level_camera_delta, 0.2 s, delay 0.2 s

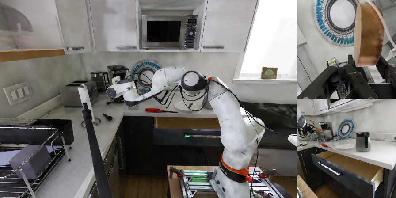R -175 323 1097, 15 14 98, -40 91 -7, 44. Camera 559, 0 38 92, 100 0 0

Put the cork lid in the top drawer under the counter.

R501502504499500500496
